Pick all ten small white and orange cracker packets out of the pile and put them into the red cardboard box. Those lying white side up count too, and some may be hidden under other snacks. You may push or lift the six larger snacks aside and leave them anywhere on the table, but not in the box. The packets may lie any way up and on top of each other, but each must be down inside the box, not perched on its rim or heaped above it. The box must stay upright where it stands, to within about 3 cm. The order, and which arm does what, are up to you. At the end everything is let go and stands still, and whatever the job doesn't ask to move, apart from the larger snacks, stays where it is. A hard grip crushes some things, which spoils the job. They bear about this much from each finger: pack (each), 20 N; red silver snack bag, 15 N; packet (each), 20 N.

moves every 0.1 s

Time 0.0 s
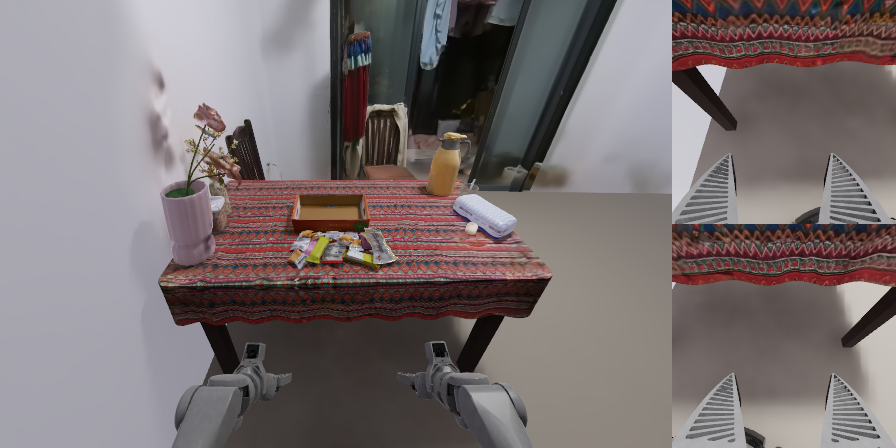C535 R564711352500584554600498504119e555609231 L451711352501585553600499499119e438609230 E500536

R499491500499497500500 L500491500499503500500 E497503
R498481499499495500500 L500481499499505500500
R495459500498489500500 L500459500498511501500
R492445498496485500500 L501444498496515501500
R494434499496483499500 L497434500496517501500
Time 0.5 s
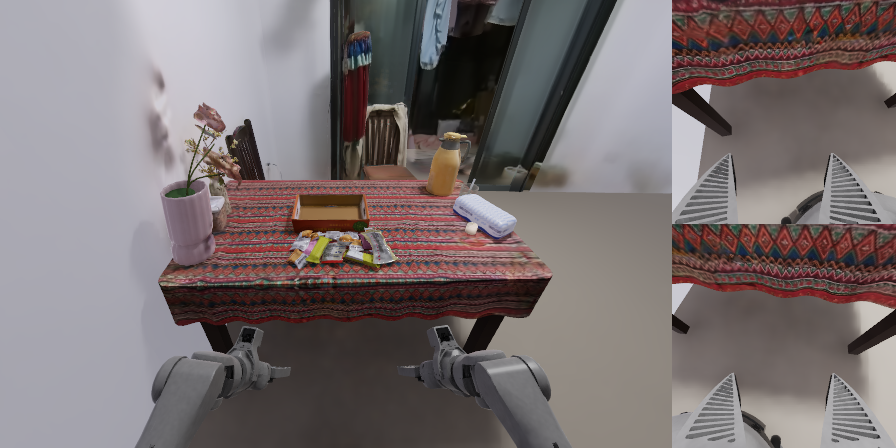C535 R562694351491586550598499520119e565609232 L452694351510587548598498482119e428606233 E500536

R494431501499481499500 L496431502499519501500
R498456502498489498500 L495457503498511502500
R499457500495489497460e599468546 L493457501496510504460e417438547
R501443499493486495460e609449565 L492443499494514505460e413415561
R501419498492480494469e620425580 L489419498493520507468e410387572
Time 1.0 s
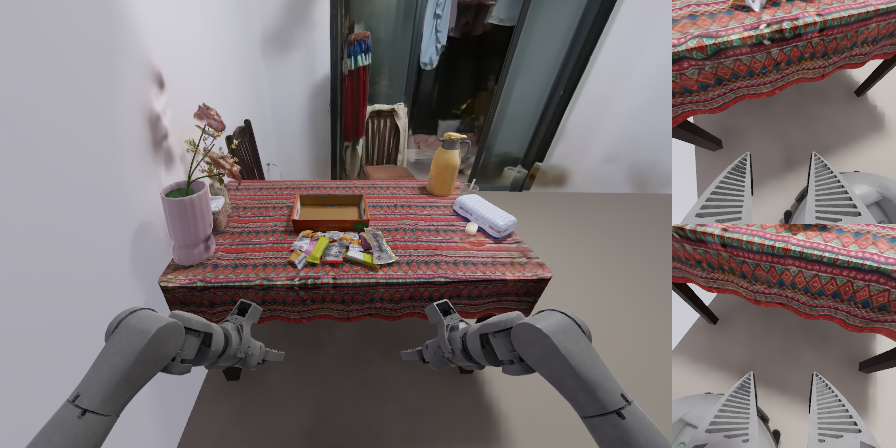C535 R555675352479586546592501539073e590603243 L456675352521587544593496463073e404591245 E500536

R505400495492475493494e619403589 L483401497493524508493e416366575
R511388493491473491500e611385592 L478390496493526509500e428351571
R518380493492473490500e598370590 L471383497494525510500e444344562
R526393496494479490500e576378572 L465398501496519510500e463366543
R533410503497487491500e553396550 L464419509499511508500e481400522
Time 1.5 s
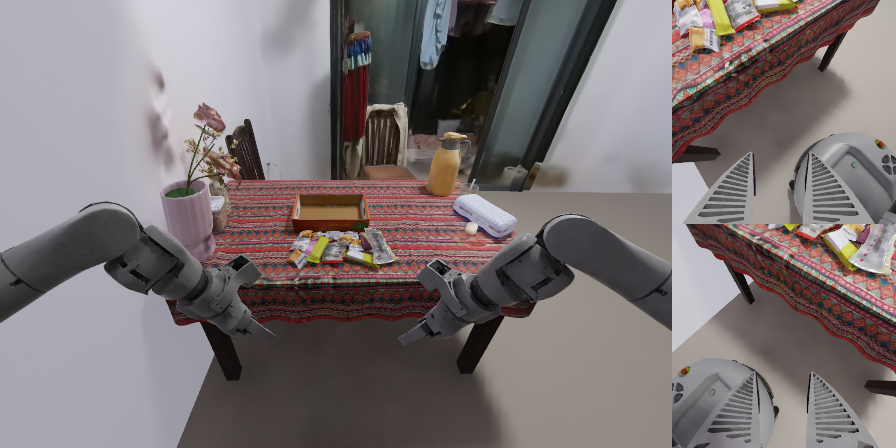C535 R550646347471592527574503567068e618577269 L456643347527593526576496435068e384551267 E500536

R530440511501496494500e529434525 L475452515503503505500e493449506
R517466517504500497500e511471509 L490479512503500502500
R503491505 L499497503
hold
hold
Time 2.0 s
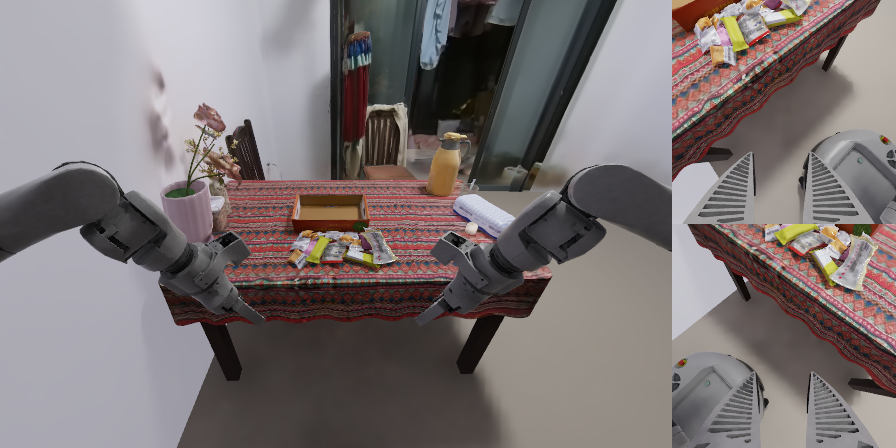C535 R556634350474592529573499569068e624562275 L452635351525593528575500434068e382540268 E500536

hold
B505500500
B510501500
B515501500
B519501500
B521501500
B521502500
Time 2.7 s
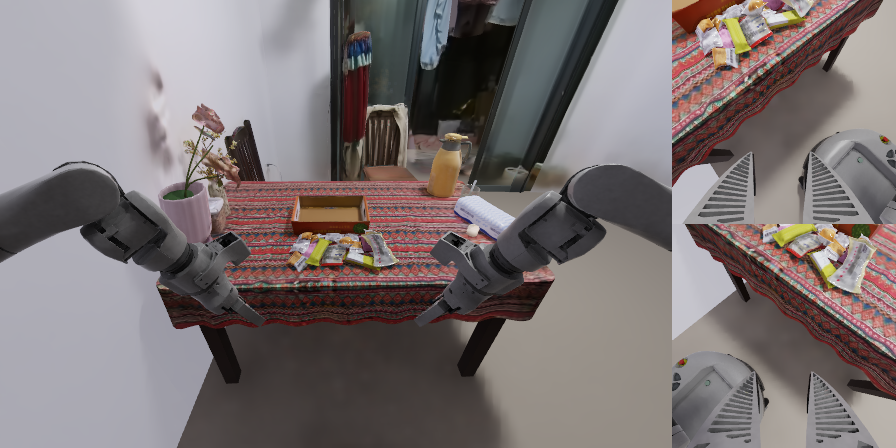C535 R556634350475592529574499567068e623561272 L452634353526593527573500432068e380539272 E500536

B522502500
B522502500
B522502500
B522502500
B522503500
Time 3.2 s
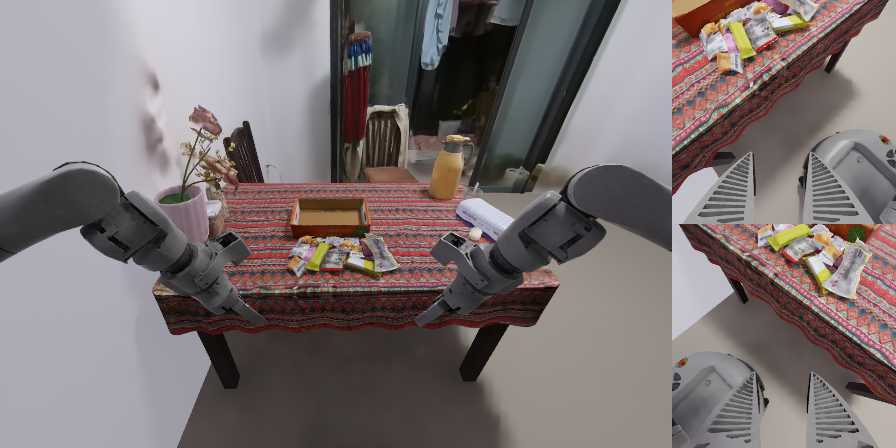C535 R555636350474592529573499569068e624564274 L451637351525593527575500433068e381542269 E500536

B521503500
B521503500
B521503500
B521503500
B522503500
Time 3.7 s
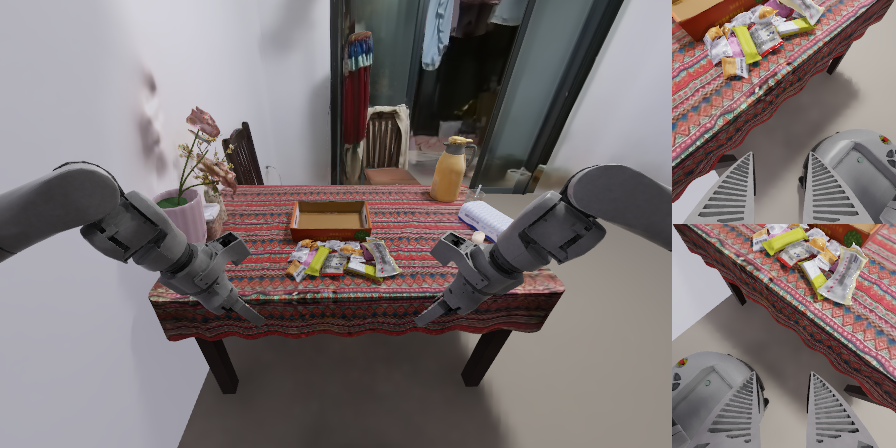C534 R554630352474592529573499569068e622558275 L450631353525593527575500433068e380536270 E500536

B522503500
B522503500
B522503500
B522503500
B522502500
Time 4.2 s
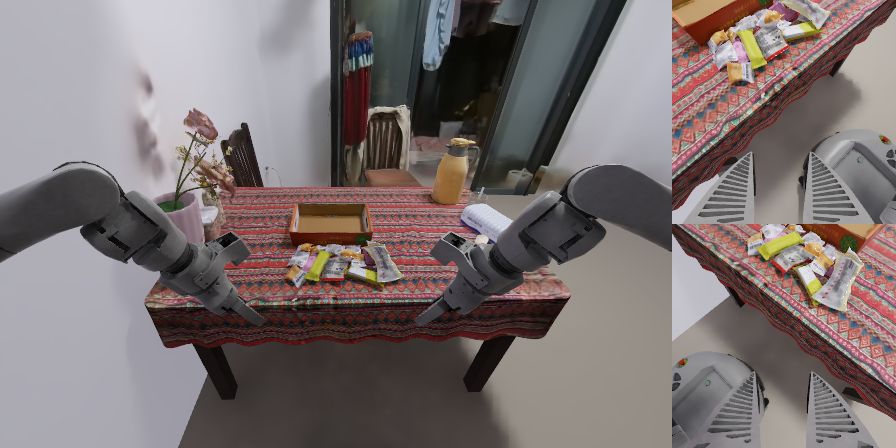C535 R553637350475592529573499568068e622565274 L450638351525593527574500433068e379543269 E500536

B521502500
B521502500
B521503500
B521503500
B522503500
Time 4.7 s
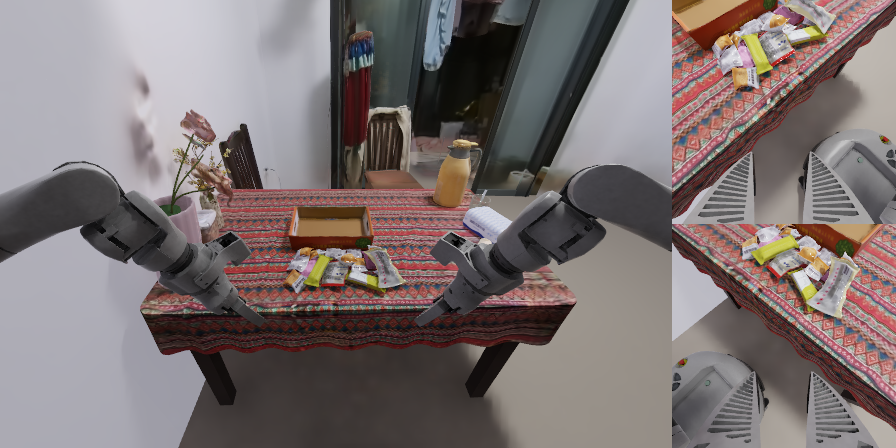C535 R556635352474592529572499569068e625562277 L452635353525593528575500434068e382540270 E500536

B522503500
B522503500
B522503500
B522503500
B522503500
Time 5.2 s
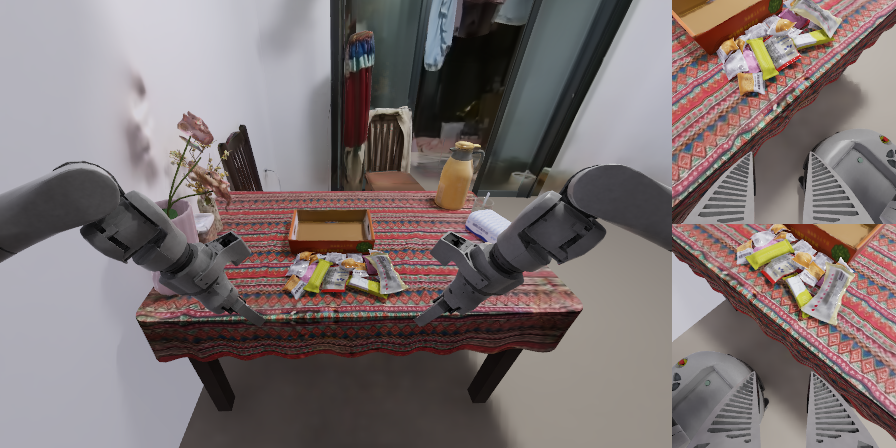C535 R555635348475592529573499568068e623563272 L452635350525593527574500433068e381541269 E500536

B521503500
B521503500
B521503500
B521503500
B522502500
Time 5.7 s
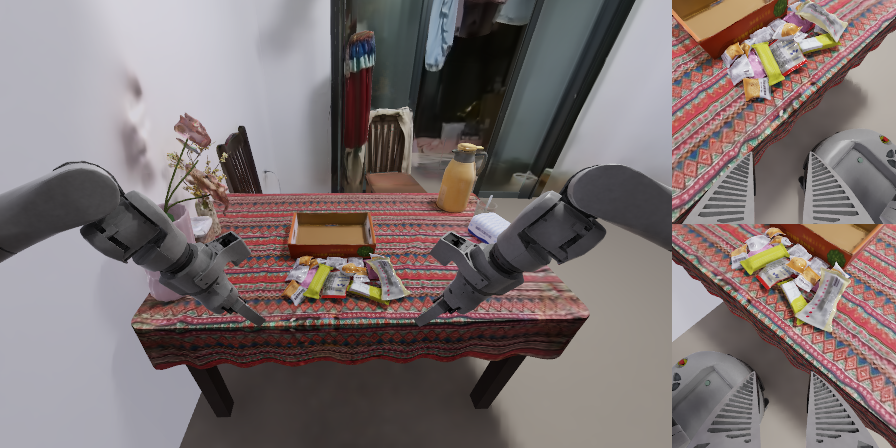C535 R554639352475592529573499568068e623566276 L451639354525593527574500433068e380544272 E500536

B522502500
B522502500
B522503500
B522503500
B521503500
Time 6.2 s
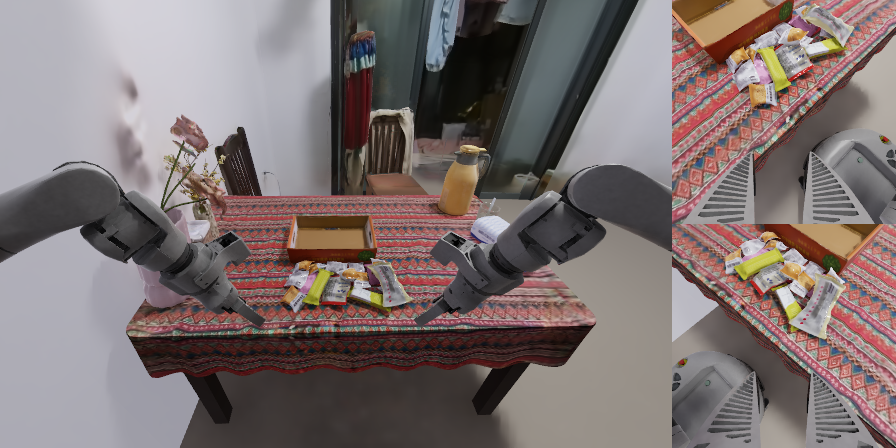C533 R553631353474592529573499569068e622559277 L450631354525593528575500433068e380537272 E500536

B521503500
B521503500
B521503500
B522503500
B522503500
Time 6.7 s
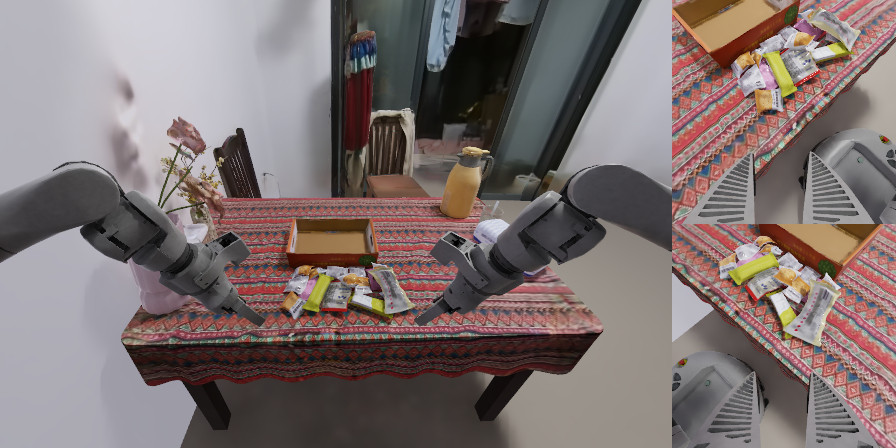C535 R554635351474592529572499569068e623562275 L450635351525593528575500434068e380541268 E500536

B522503500
B522503500
B522503500
B521503500
B521502500
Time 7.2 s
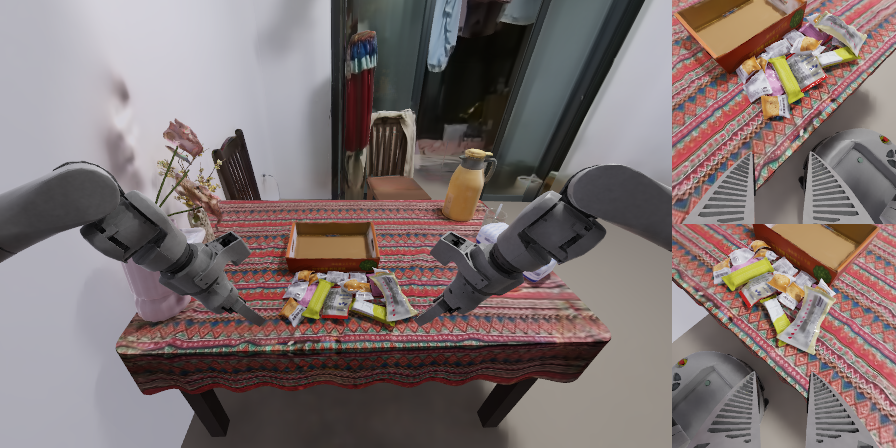C534 R554634351474592529573499569068e623562275 L451635352525593527575500433068e380540270 E500536

B521502500
B522502500
B522503500
B522503500
B522503500
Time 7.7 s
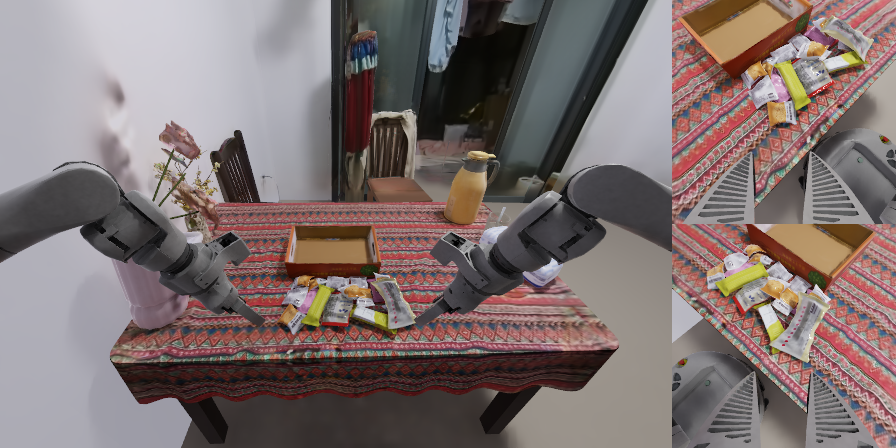C534 R554634351474592529572499569068e623562275 L451635352525593528575500434068e381540269 E500536

B522503500
B521503500
B521503500
B521503500
B521503500
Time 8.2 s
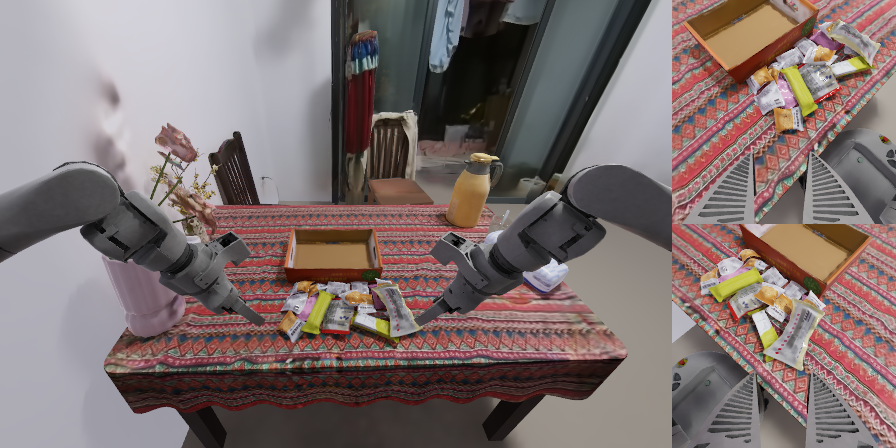C535 R557631349475592529573499568068e625558272 L454631351525593527574500433068e383536269 E500536

B522503500
B522503500
B522503500
B522503500
B522502500
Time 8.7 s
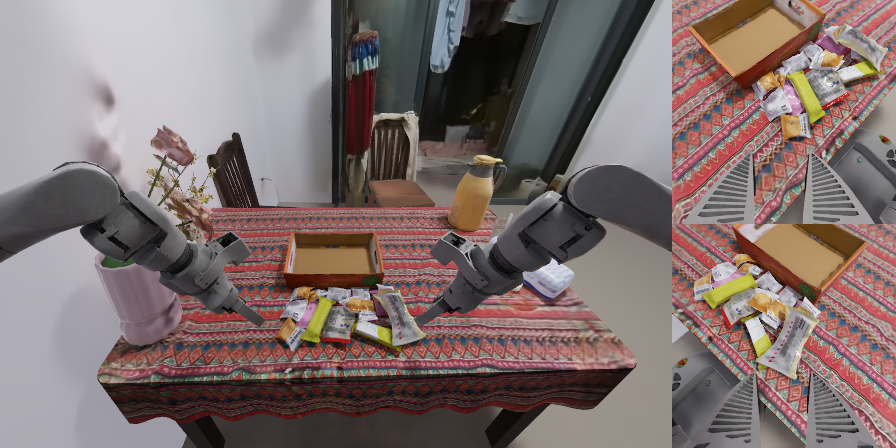C535 R560632349475592529573499568068e628560272 L456633350525593527574500433068e386538268 E500536

B522502500
B521502500
B521503500
B521503500
B521503500
